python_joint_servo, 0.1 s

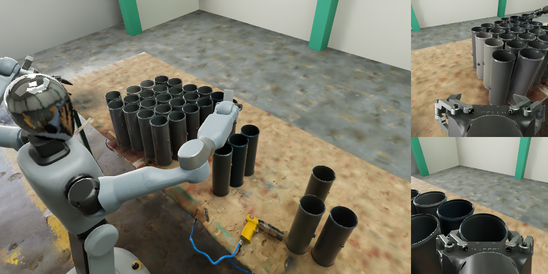R joints -136 -58 101 58 99 -22 -13, 828 -99 258, 71 52 -47, 59 -81 0, 87. L joints 145 -33 -139 -90 -51 33 80, 305 568 302, 72 -40 -56, -49 -87 -1, 103. Camera -146 -866 1080, 55 53 -64, 69 -72 0
right.servo_j([-2.368, -1.013, 1.767, 1.012, 1.728, -0.392, -0.232])
right.gripper.move(0.087)
left.servo_j([2.533, -0.569, -2.425, -1.572, -0.895, 0.581, 1.393])
left.gripper.move(0.103)

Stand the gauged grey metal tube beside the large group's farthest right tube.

right.servo_j([-2.377, -1.013, 1.765, 1.014, 1.728, -0.385, -0.227])
right.gripper.move(0.052)
